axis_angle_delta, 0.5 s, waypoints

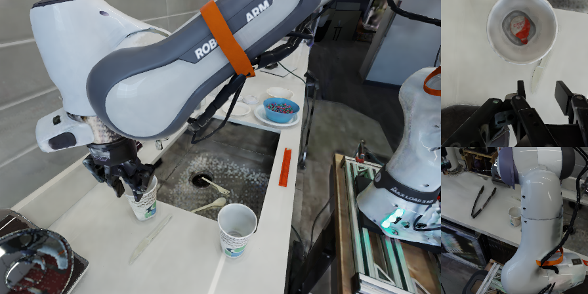R 597 339 325, 1 -3 -100, -98 -17 -1, 40. Camera 321 553 692, 27 -75 -61, -92 -38 6

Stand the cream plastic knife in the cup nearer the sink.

position: -2.9 1.9 -5.4; rotation: -0.41 -0.07 -0.91 11.8; gripper: 4.0
